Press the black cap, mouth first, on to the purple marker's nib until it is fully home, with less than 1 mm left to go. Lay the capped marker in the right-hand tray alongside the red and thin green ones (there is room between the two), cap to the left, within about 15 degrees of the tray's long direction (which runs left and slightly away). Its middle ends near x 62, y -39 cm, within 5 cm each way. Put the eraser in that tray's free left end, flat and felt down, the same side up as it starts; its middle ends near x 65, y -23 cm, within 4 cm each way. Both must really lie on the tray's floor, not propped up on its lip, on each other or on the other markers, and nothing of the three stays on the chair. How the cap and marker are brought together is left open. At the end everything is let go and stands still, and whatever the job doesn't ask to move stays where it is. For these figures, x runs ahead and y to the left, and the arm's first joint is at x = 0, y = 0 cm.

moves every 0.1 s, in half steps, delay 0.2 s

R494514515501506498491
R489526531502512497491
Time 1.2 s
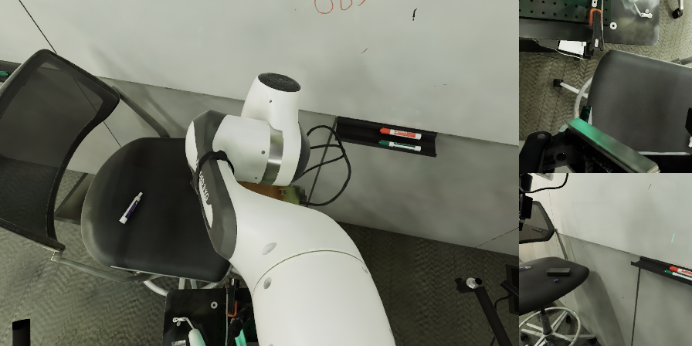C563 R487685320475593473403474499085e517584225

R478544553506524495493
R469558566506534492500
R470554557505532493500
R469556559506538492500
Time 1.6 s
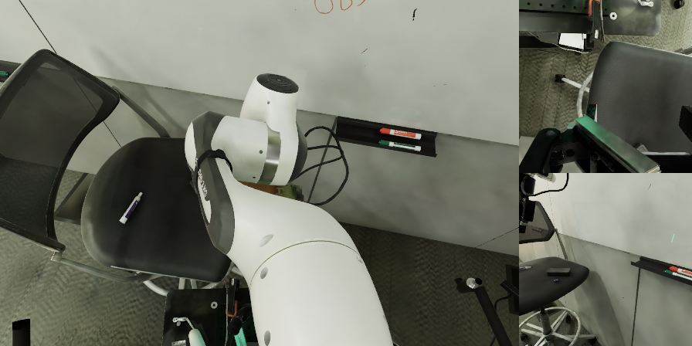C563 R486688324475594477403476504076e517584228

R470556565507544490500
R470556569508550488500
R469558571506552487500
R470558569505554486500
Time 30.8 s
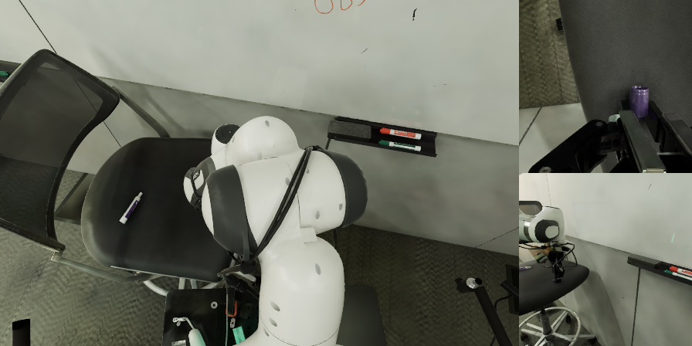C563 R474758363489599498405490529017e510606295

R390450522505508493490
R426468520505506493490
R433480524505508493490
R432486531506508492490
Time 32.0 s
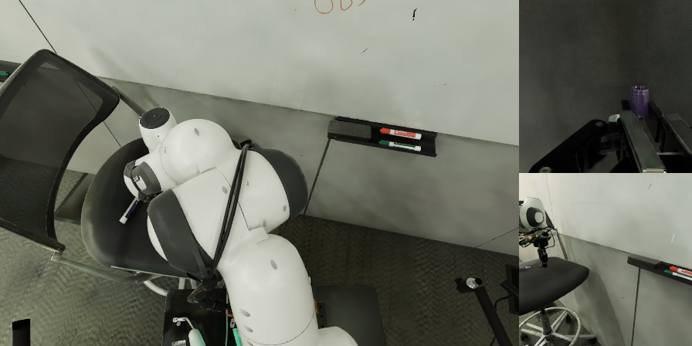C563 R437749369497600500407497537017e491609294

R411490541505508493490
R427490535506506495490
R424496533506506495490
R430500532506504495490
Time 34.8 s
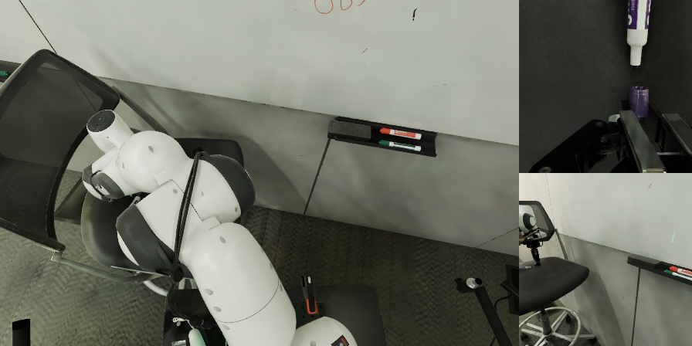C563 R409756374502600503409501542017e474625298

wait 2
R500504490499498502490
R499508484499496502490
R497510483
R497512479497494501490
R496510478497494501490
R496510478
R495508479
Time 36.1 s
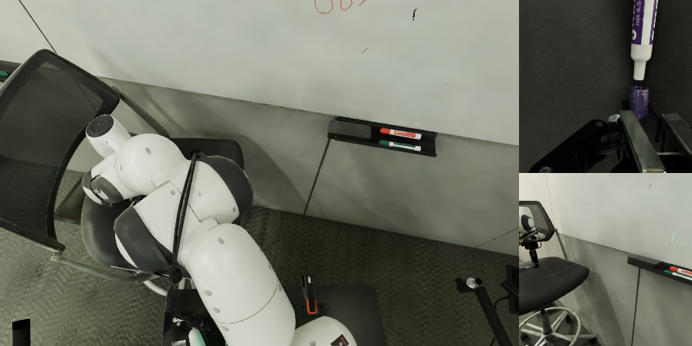C563 R408758371502600502408501540017e473625298

R501502488
R501500488
R501500488
R501500488
R501500488
R501500488
R502500489
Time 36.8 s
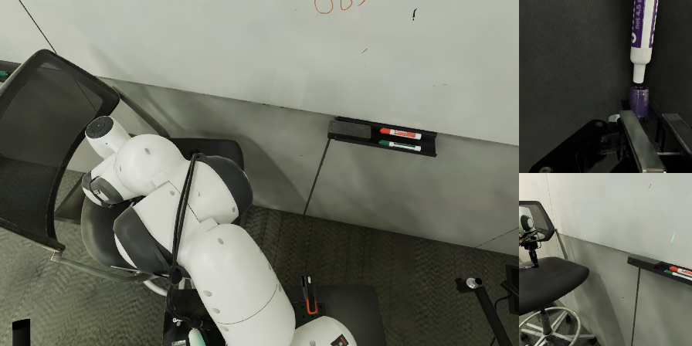C563 R408758371502600503408501540017e473625298

R503500492
R502500497
hold
hold
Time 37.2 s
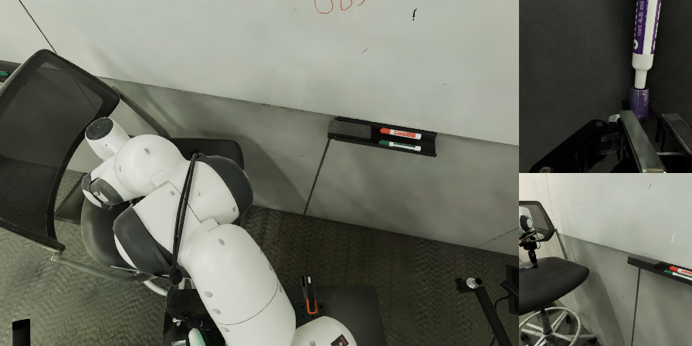C563 R408758369502600502408501539017e473625297

R500500500
R501500498
R499500497
R499500494
R498500492
R497500491
R495498489
R493498488
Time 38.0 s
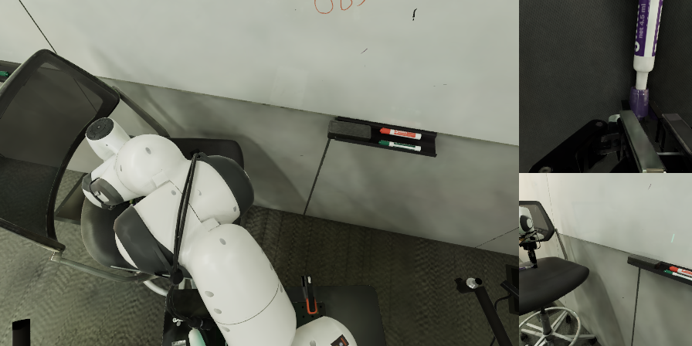C563 R408758369502600502408501539017e474624297

R493496488
R492496487
R492494490
R492494490
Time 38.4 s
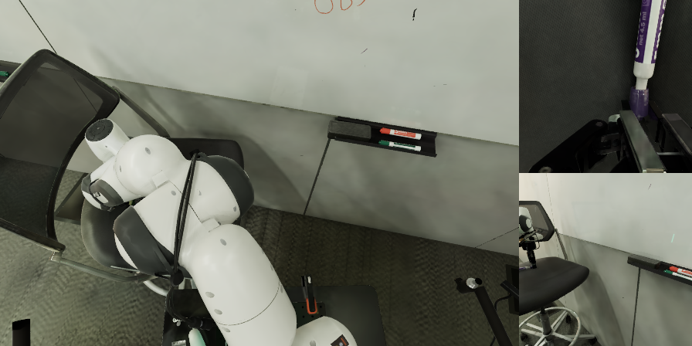C563 R408758367502600501408501538017e474624297

R492494494
R494494498
R494494501
R493494503
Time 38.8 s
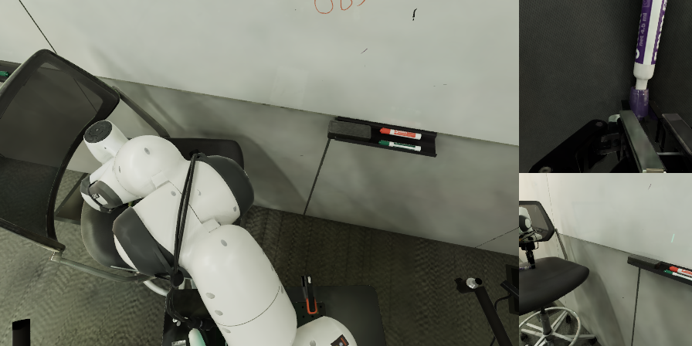C563 R407758366502600501407501538017e474623297

R493494503
R493494503
R495494504
R499496504
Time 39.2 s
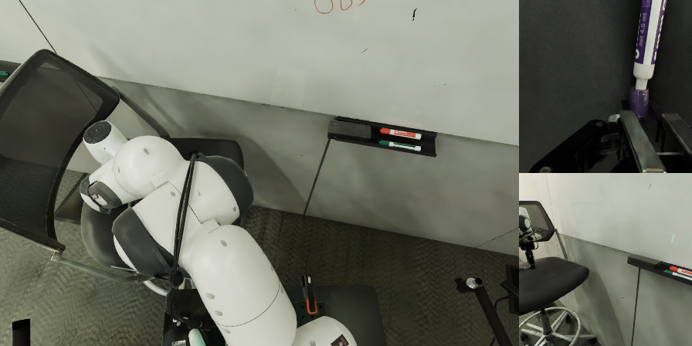C563 R407758366502600501407501538017e474623297

R503498507
R504498505
R502500504
hold
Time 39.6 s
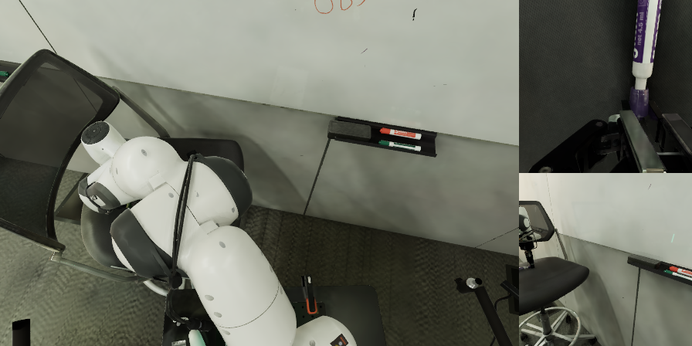C563 R406757366502600502408501539017e473623296

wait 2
R498494496
R496490492
R493480488
R492472483500498500490
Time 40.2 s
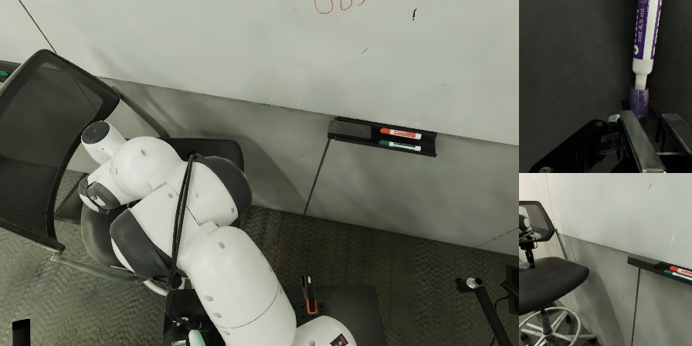C563 R407757366502600502408501539017e473623296

R493466478
R494460474497496501490
R494462477498492499490
R494466481501488498490
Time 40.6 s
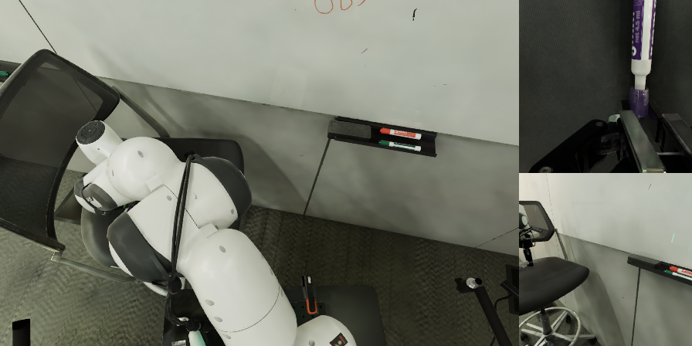C563 R405754365501600503408500538017e473621294

R488478492499474497490
R483488503498462496490
R478496511498452496490
R469500520498446496490
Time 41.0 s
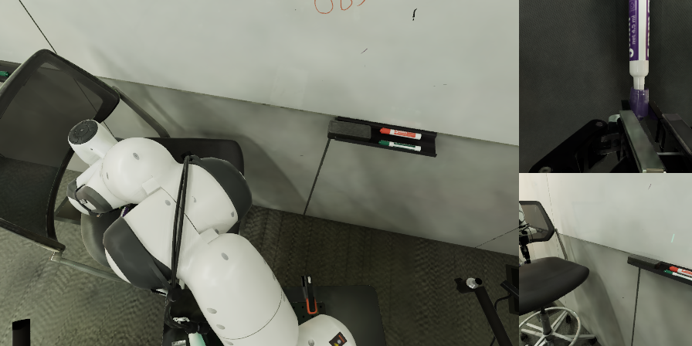C563 R403749363500600504406499535017e473618292

R461504524497442498490
R457510527497440498490
R456514526497440498490
R457516524497440498490
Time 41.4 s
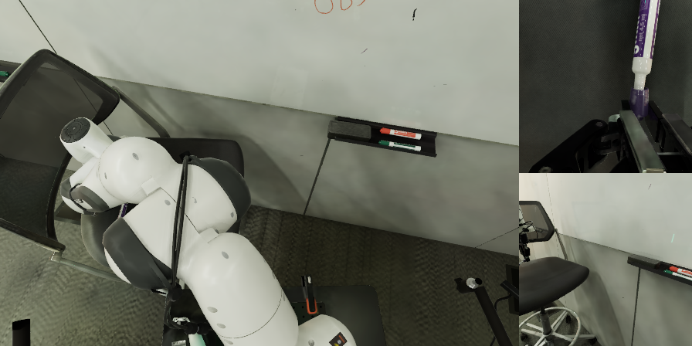C563 R399747363500600505400499509017e473619292

R459516518497440498490
R460516516498440499490
R463514511498440499490
R466512508498440499490
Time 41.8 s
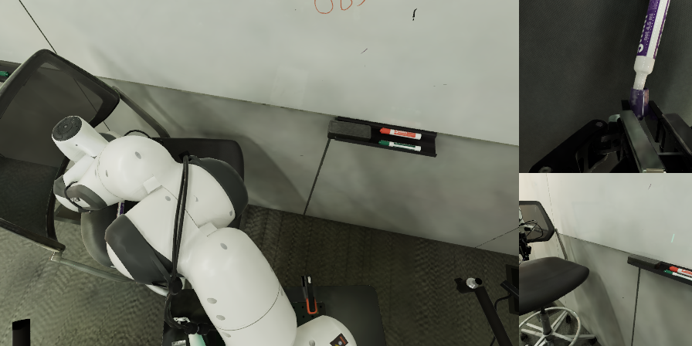C563 R394747364499600504401500485017e472622294

R469512503497440498490
R470510501497440498490
R476514500497442498490
R480518501498448499490
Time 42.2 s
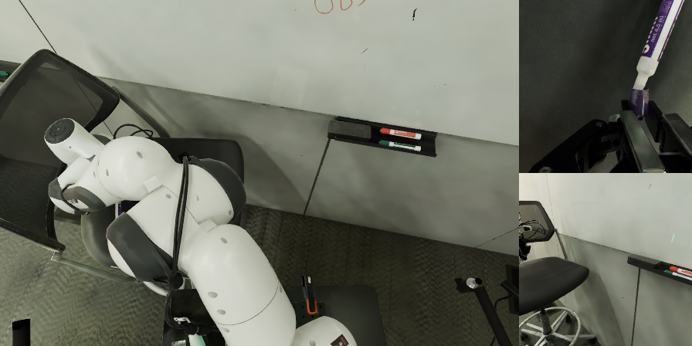C563 R388748362498600504411500454017e471624295

R487518505498462499490
R491516506498468499490
R491512506497470501490
R495508507497478501490
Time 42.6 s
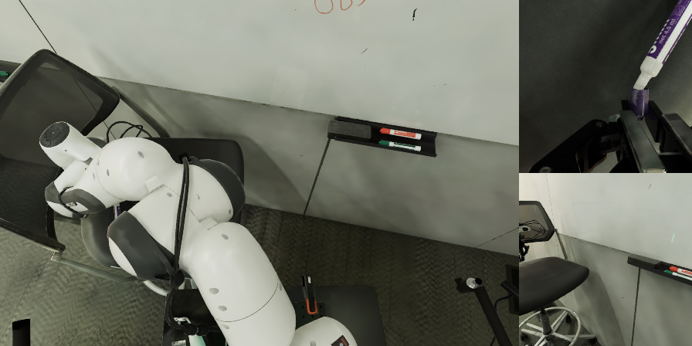C563 R386749360498600504423501436017e471625296

R501508506497484501490
R507508505500490500490
R510508500500492500490
R509506501500494500490
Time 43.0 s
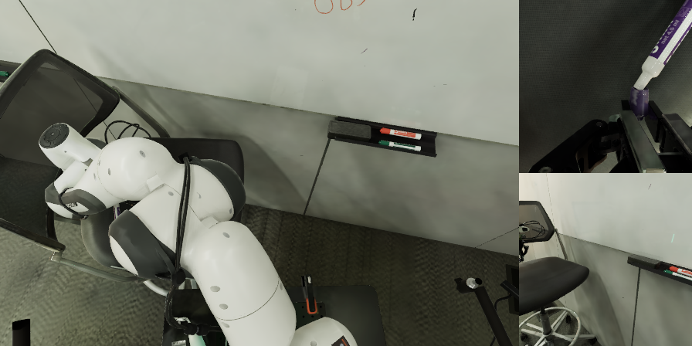C563 R385749359498600503429500430017e471626297

R505504503499494502490
R503500507
R503498509
R503498509
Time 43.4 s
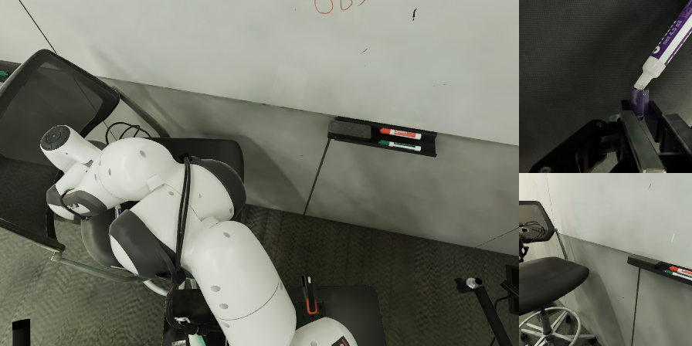C563 R386750358498600502430501429017e472626297

R503500509
R503500507
R501502506
R499504502
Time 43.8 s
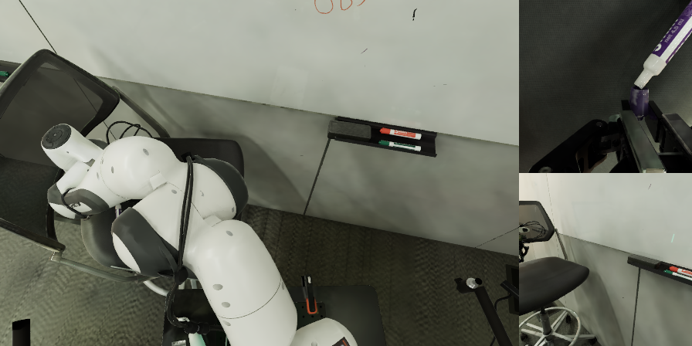C563 R386750359498600502431500428017e472626297

R497504501
R496504499
R496504499
R496504502
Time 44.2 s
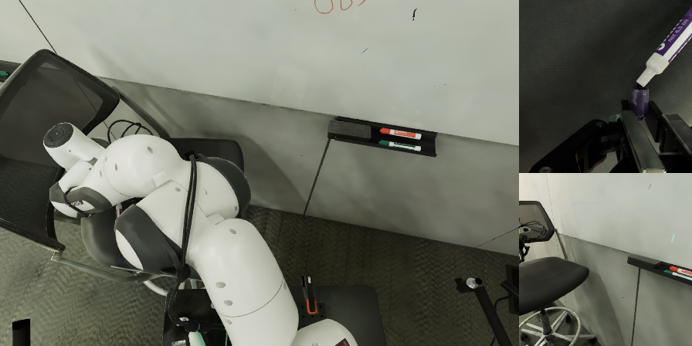C563 R387750359497600502431500427017e473626298

R498504503
R498502503
hold
R498498503
R498498503
R498502503
R498508503
R499516502
R498524503
R499528504
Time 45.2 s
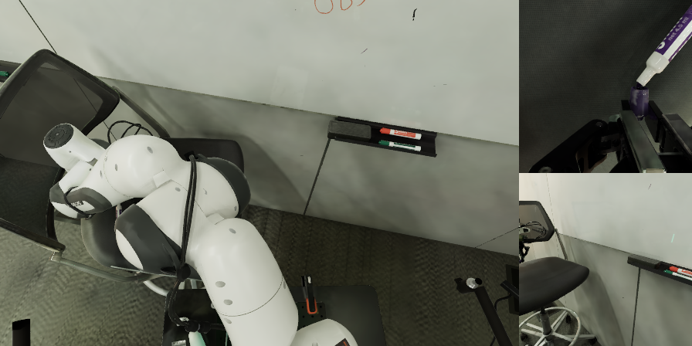C563 R386750359497600502431499427017e473626298

R498532506
R500530507
R500526507
R499520509
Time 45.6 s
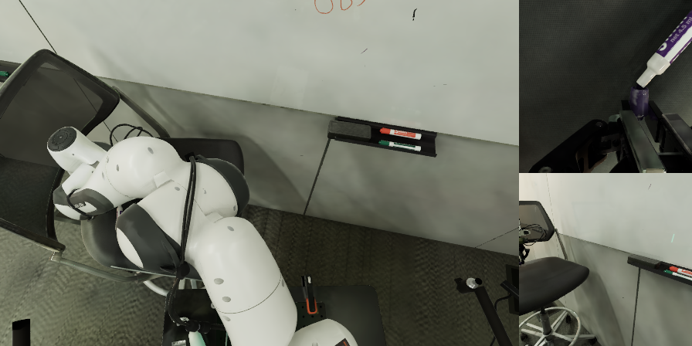C563 R386754358497600501432499427017e473628299

R499514509
R498508511
R498504511
R495502518
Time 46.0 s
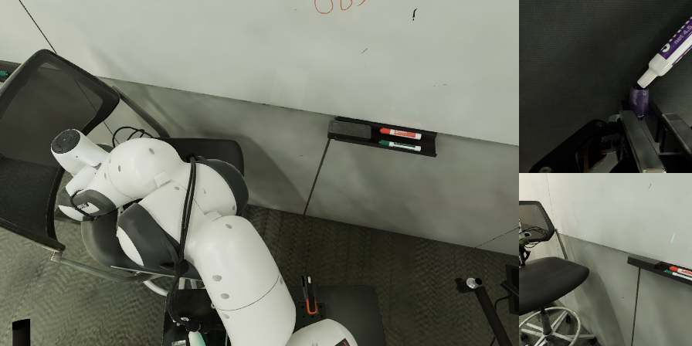C563 R386757359497600501432498427017e472630300

R491502523
R495498533502492497490
R499494540502484494490
R509494540501472491490
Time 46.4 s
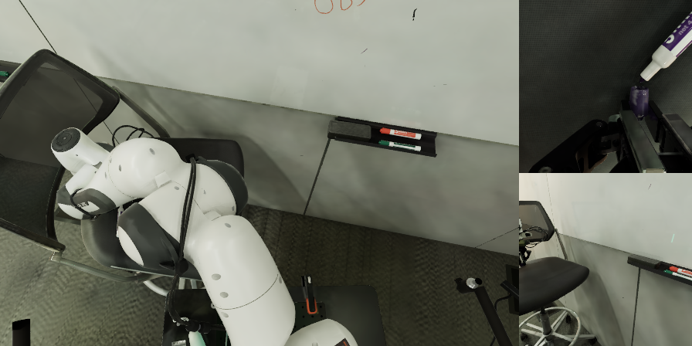C563 R385757361496600502432498427017e472632300

R517492536500462490490
R525496527500454490490
R531498519497452491490
R533500508497454491490
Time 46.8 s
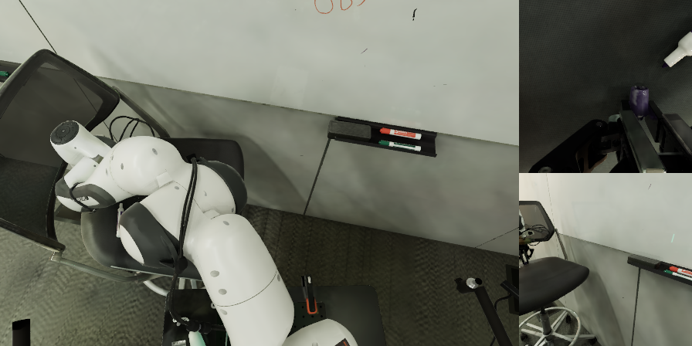C563 R386756366498600503443501418017e472634301

R532500503496458492490
R521500497497472493490
R522500493496478495490
R521502490496482495490
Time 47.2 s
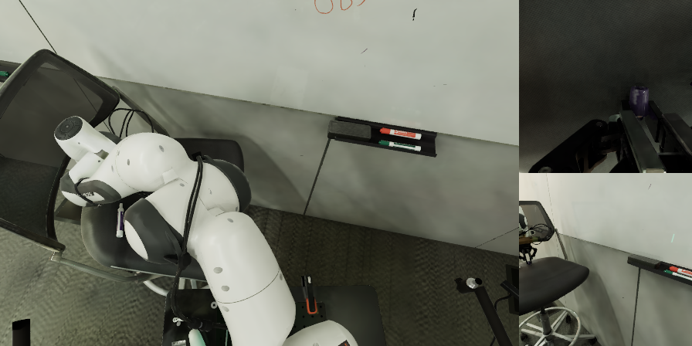C563 R390756369500600503462503407017e473635303

R522502489496484495490
R522506489498488496490
R520510489498494496490
R516512487
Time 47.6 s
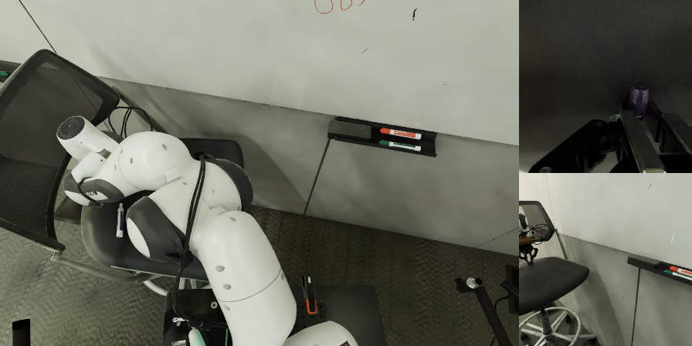C563 R391757370501600503471503404017e474635303

R511508488
R508504491
R507500493
R507500493
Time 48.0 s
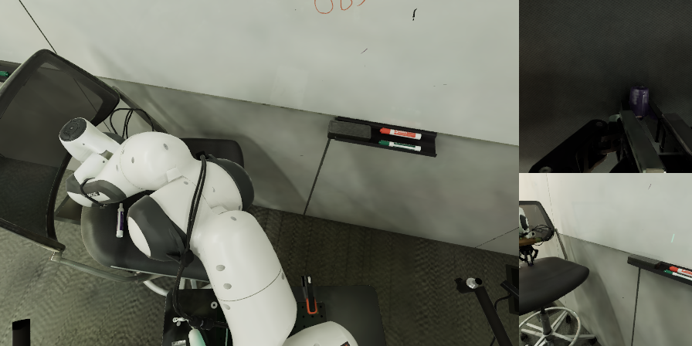C563 R393758369502600503472503404017e474635304

R507500493498498499517
R507500493498498499517
R507500493498498499517
R506498495498500499510
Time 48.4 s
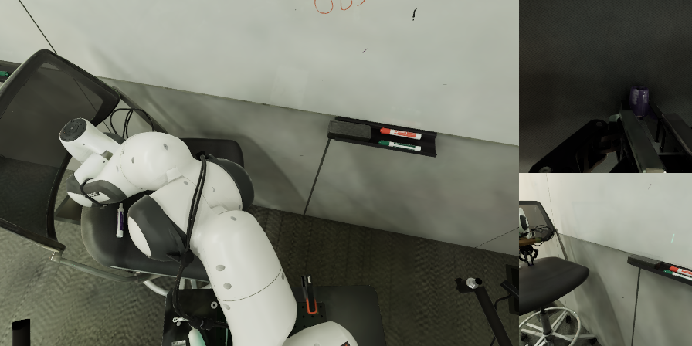C563 R393758369503600503473503404021e474635304

R505496496
R504496498
R504496498
R504496498
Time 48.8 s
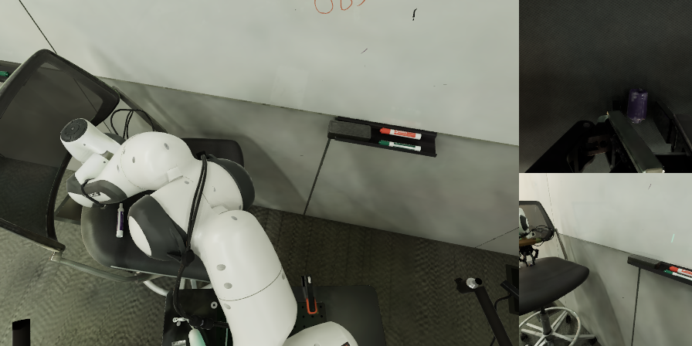C563 R393759369503600502473503404034e474635304

R502496497
R502496497
R504496498
R504496498
R501496498
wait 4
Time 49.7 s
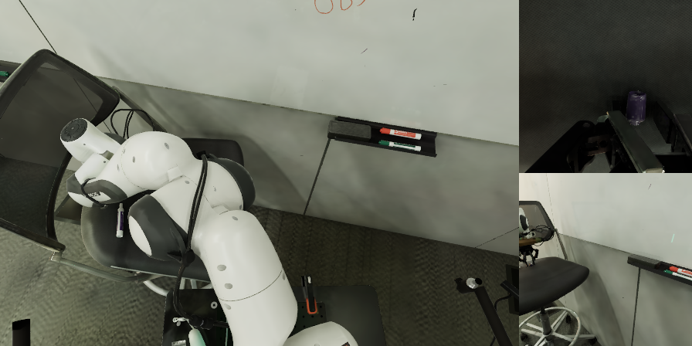C563 R394758368503600502473503404034e475634304

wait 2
R498478499
R499456497
R500446490499518502506
R500442478499534502506
R503456468497548501500
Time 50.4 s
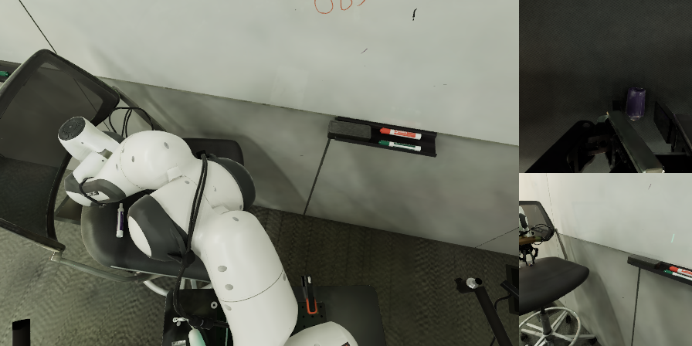C563 R393755368503600502473503404035e475633303

R503470461497554501500
R502484458498558499500
R503490461498558499500
R503494463498560499500
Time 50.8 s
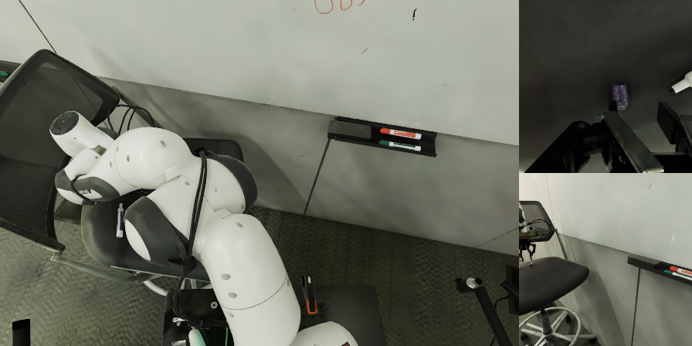C563 R393749365503600500453502412040e476627300

R503494468500560500500
R502496470500560500500
R499496473502560501500
R498498472502560501500
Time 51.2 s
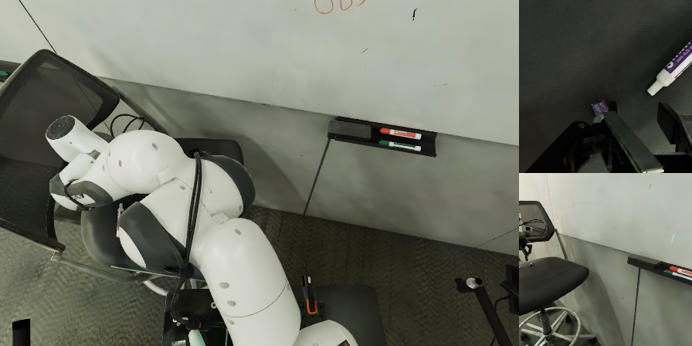C563 R393748358504600497431501428040e475624298

R498498472503560502500
R496500471503560502500
R495500468503560502500
R496502463502560504500
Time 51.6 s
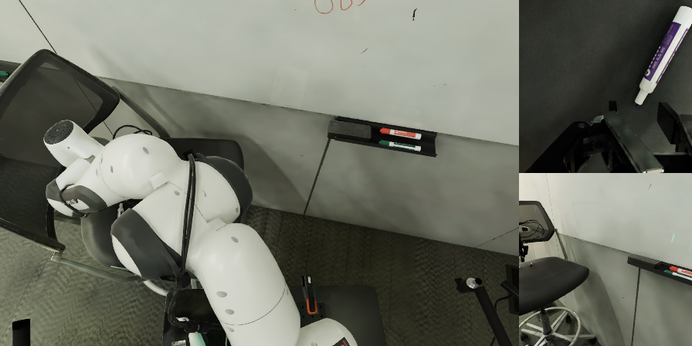C563 R393747353503600495413501450040e474621295

R495506458502560504500
R497520462503544502500
R499530470503528502500
R497536479503516502500
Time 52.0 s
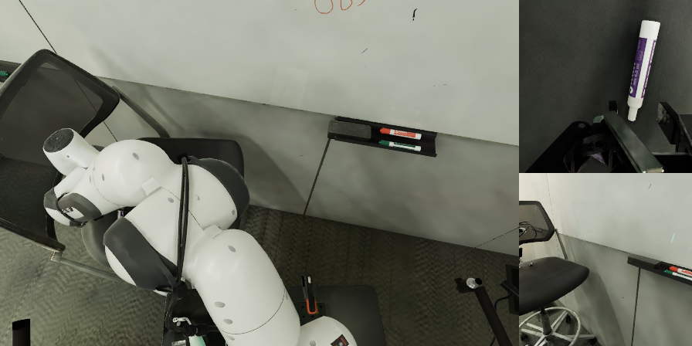C563 R393748347502600494403500476040e473618292

R496534488503510502500
R493530493502508504500
R489526498502506504500
R488526504502506504500
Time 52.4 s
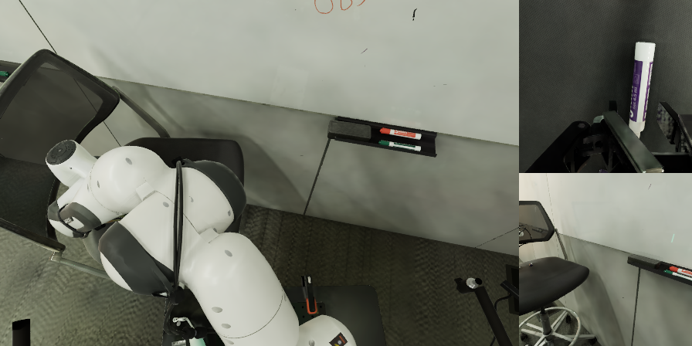C563 R394752342502600494401501483040e472617291

R485528507502506504500
R484532509502506504500
R484536509502504504500
R484532509502504504500
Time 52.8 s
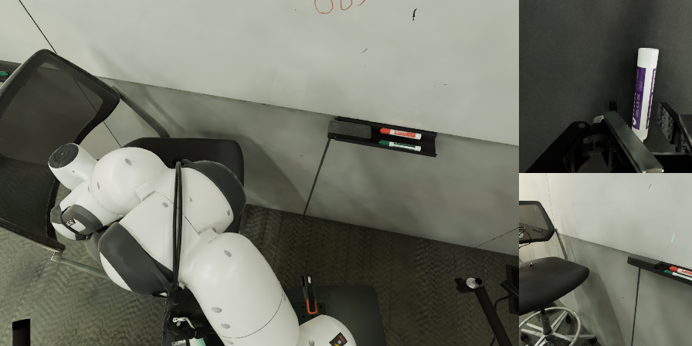C563 R395754341502600494401501483040e472618291

R482528509503504502500
R483520510503504502500
R480516511503504502500
R482516512504504505500
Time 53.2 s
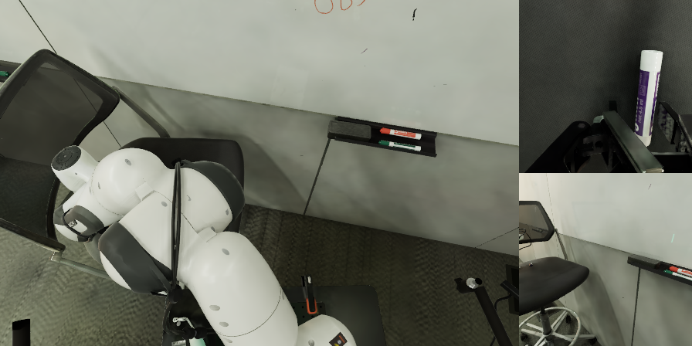C563 R395756341502600494401501484040e471619291

R482516512504504505500
R485514511
R488512507
R489506505
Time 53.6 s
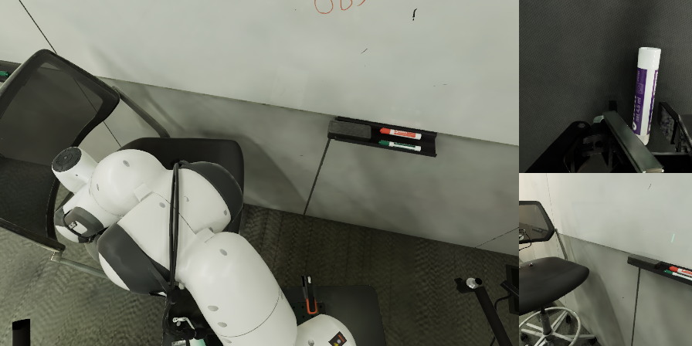C563 R394757342501600495401500484040e471619291

R492502504
R496498502
hold
hold
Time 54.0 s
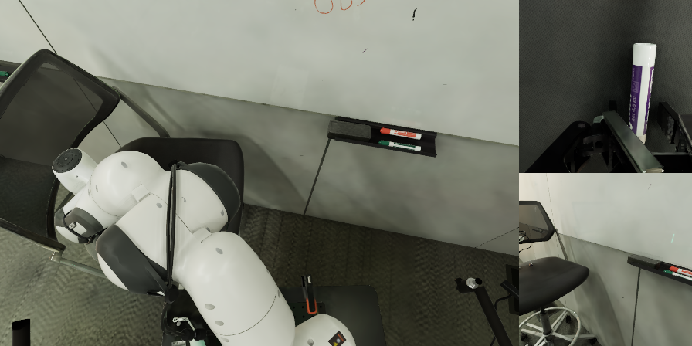C563 R393758342500600496401499485040e470621291

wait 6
R504500498
R504498498
R504496498
R504496498498500499460
R504496498498500499460
R504496498499500497463
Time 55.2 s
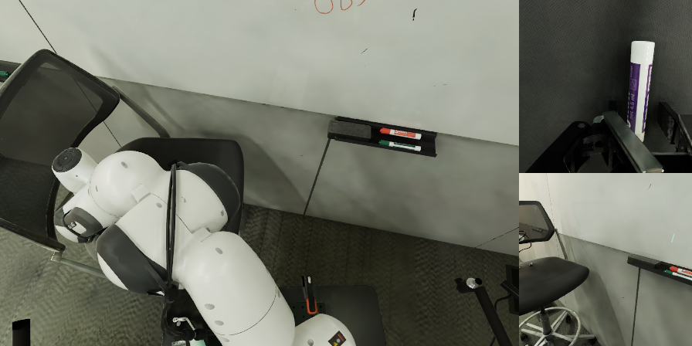C563 R392758343500600496401499485039e470621291

R504498498499500497472
R501498498498500499481
R501498498498500499482
R501498498498500499482
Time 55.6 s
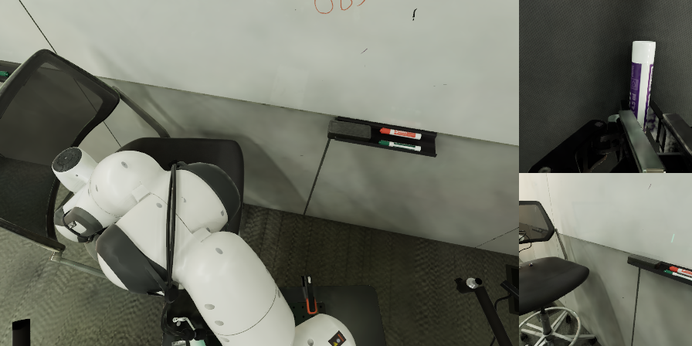C563 R392758343500600496401499485018e470621291

R501498498500500500482
hold
hold
hold
